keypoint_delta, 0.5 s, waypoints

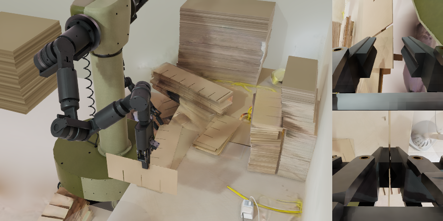R -78 1038 1151, 1 100 0, -34 0 -94, 1. L -42 1377 1862, 56 48 -67, -57 81 11, 33. Camera 1388, 0 56 83, 100 0 0

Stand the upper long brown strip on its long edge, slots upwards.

R500500500499500496502500504 L520501482496502499500494498
